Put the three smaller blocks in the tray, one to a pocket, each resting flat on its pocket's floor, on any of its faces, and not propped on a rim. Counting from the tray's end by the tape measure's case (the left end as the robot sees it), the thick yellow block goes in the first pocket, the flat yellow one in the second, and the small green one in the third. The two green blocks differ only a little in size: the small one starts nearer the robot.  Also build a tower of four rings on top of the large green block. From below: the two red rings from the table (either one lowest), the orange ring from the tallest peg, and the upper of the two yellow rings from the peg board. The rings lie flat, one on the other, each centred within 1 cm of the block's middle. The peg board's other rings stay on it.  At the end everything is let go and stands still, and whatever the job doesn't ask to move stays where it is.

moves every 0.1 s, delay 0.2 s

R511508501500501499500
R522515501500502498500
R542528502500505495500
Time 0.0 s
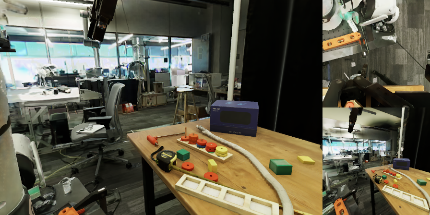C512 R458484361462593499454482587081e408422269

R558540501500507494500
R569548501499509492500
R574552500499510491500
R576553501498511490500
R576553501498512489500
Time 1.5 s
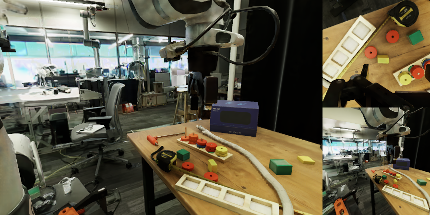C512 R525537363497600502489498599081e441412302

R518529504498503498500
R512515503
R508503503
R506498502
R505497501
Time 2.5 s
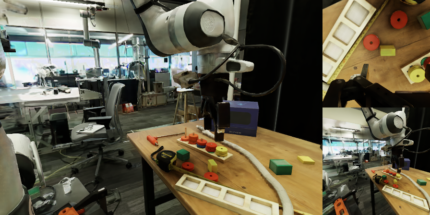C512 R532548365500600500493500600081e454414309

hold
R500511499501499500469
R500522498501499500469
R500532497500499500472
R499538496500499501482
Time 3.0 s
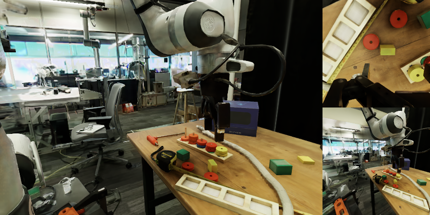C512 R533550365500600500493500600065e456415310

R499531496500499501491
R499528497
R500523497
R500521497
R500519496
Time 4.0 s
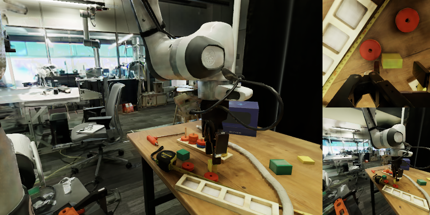C512 R533564365500600501493499600051e465419315

R500513496
R500510496499500500490
R500507496499500500490
R500505496499500500493
R501503496
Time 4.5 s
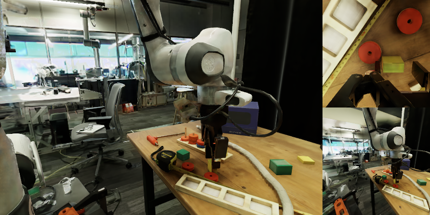C512 R533567365500600500492500600041e467420316

R501503496
R501503496
R501502497
R500502498
hold
hold
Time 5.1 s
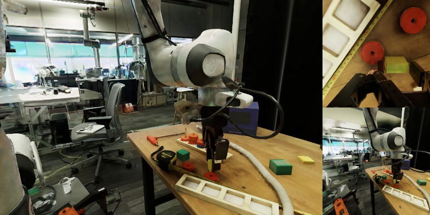C512 R533568364500600500492500600041e467420316

R499500501500500500460
R499499501500500500460
R499499500500500500462
R499500500500500500469
R499500500500500500469
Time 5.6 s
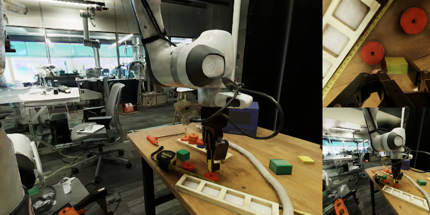C512 R533568364500600500492500600032e467420316

R499500500500500500469
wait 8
R498486498500504500490
R497473497500508500490
R486466486500520500490
R474462475500529501490
R461471464500537501490
R453480458500541501490
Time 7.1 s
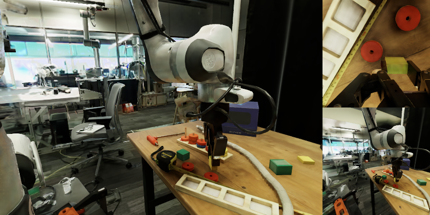C512 R531562361501600500512500599032e461417313

R451492458500537502490
R454500460501532501490
R468507471501521500490
R480511481502512500490
R491508490502506500490
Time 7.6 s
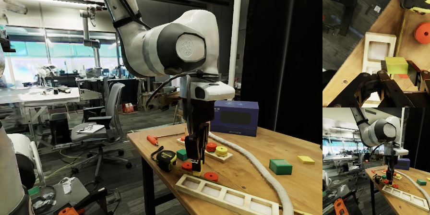C512 R516562348500600499549501587032e451413306

R499503495501504500490
R503500498501503500490
R504499499
R504499499
R504499499
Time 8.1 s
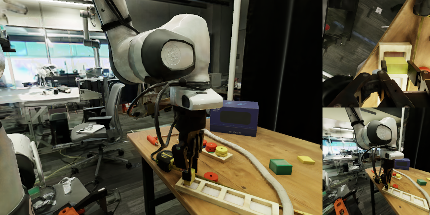C512 R514564347500600499552501586032e449413305

R503499500
R502499501
R501499502
R501499502
R501499502
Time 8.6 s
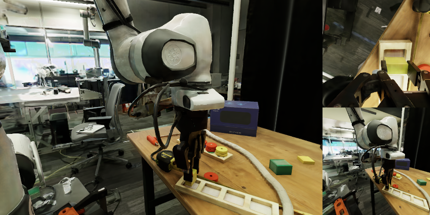C512 R515564346500600500554500584032e449413305

R501499502
hold
hold
hold
hold
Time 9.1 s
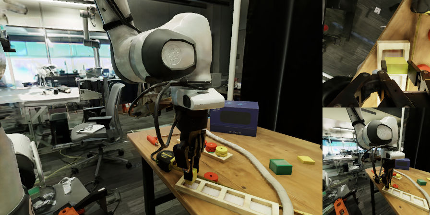C512 R515563347500600500553500585032e449413305

hold
R500503499
R500506499
R501508499
R500510499
R500512499
R500510500
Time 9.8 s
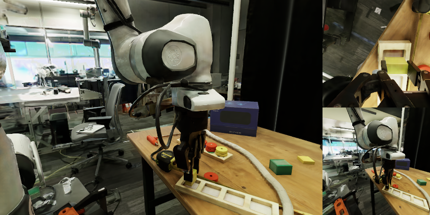C512 R515564346500600500553500585032e450413306

R500508500
R501505500
R501503500
R501502500
R501502500
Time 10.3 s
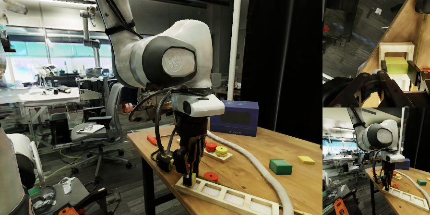C512 R514566346499600500553501585032e452414307

R501502500
hold
hold
hold
hold
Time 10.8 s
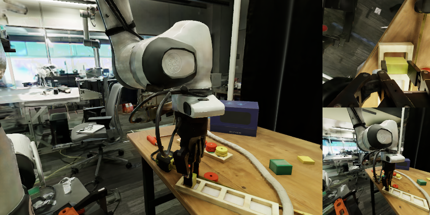C512 R515567346500600500553500585032e453414307

R500500499500500500514
R500500499500500500509
R500500499500500500509
hold
hold
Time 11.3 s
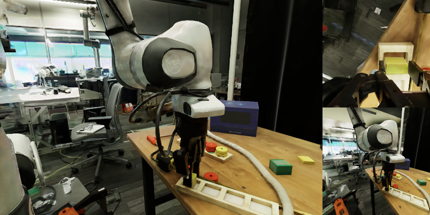C512 R515567346500600500553500585041e452414307

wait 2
R502486500
R503474500500499500500
R519465505500497500500
R533460508500495500500
R553468514500493501505
R567479518499492502505
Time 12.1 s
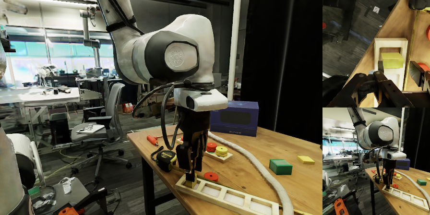C512 R519561348502600501551499586041e452414306

R576493521498490503507
R581505524498489504500
R583513526498488504506
R584516527498487504500
R584516528498487504500
